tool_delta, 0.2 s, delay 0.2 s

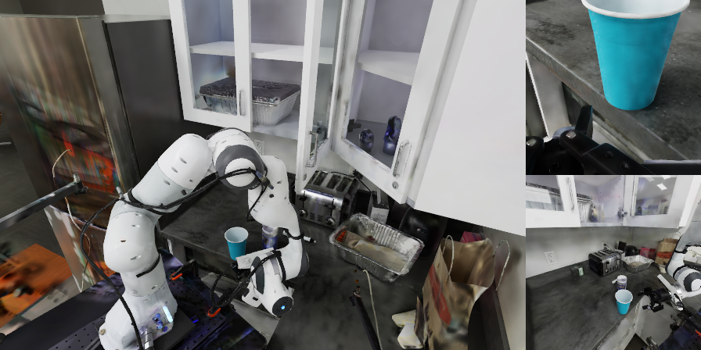R -63 881 875, -36 33 87, 93 1 38, 88. Camera 943, 0 49 87, 100 0 0

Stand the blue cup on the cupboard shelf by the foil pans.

R492497519505504497500
